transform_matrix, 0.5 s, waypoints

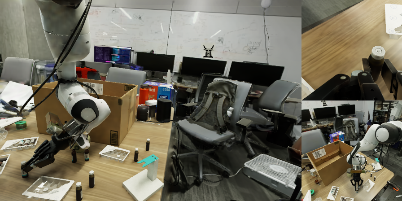R 385 184 40, -62 55 -57, 66 75 1, 17. Camera 27 -302 449, 95 17 -27, 20 -97 9
matrix: -0.428 0.661 -0.617 0.385 0.370 0.751 0.547 0.184 0.825 0.006 -0.565 0.040; gripper: 0.017

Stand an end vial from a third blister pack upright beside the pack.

matrix: -0.434 0.658 -0.615 0.391 0.375 0.753 0.541 0.184 0.819 0.004 -0.573 0.041; gripper: 0.033
